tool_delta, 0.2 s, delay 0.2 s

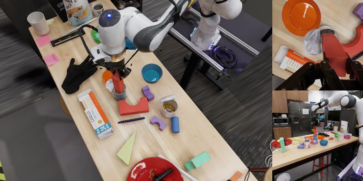R -85 774 466, -1 100 -2, 88 0 -48, 29. Camera 976, 0 89 45, 100 0 0

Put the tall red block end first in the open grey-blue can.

R500501539500499501471
